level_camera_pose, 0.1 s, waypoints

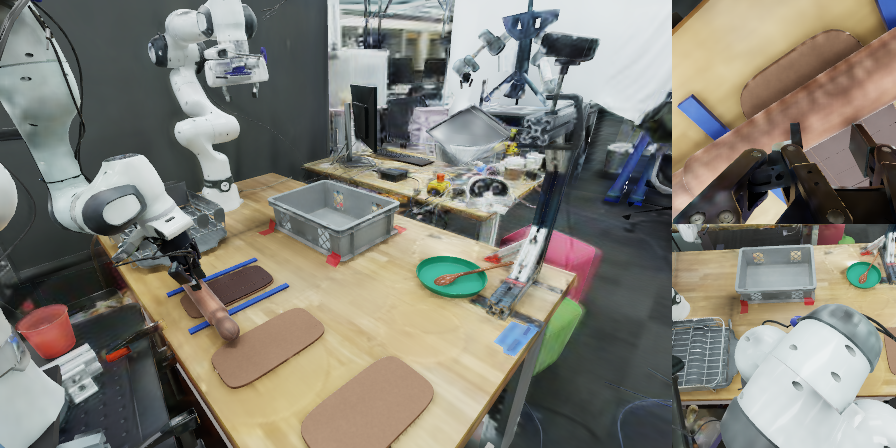R -375 478 700, 19 97 11, -11 -9 99, 41. Camera 546, -2 43 90, 100 5 0
R406620425519597511489491599041

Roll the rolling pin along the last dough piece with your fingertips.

R411624430520598508489494599042
